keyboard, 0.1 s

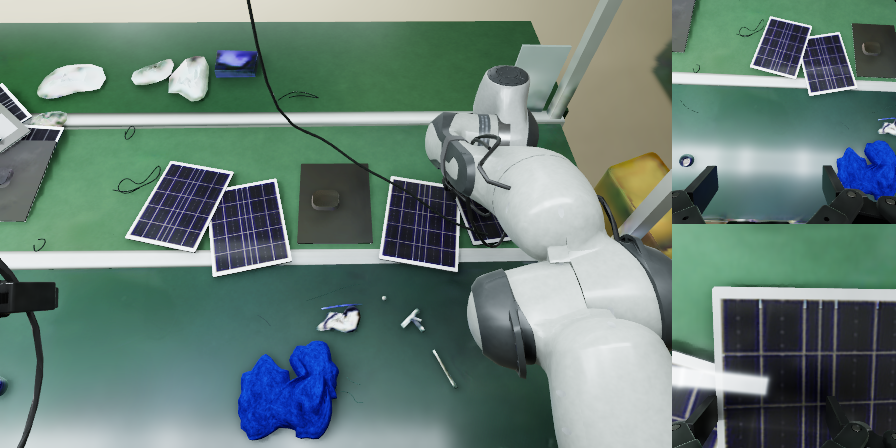R 317 861 686, 8 99 7, 98 -9 16, 88. L -350 470 226, 2 89 45, 100 -4 4, 88. Camera 877, 0 82 57, 100 0 0

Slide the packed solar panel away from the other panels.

R> d3 w1 e1
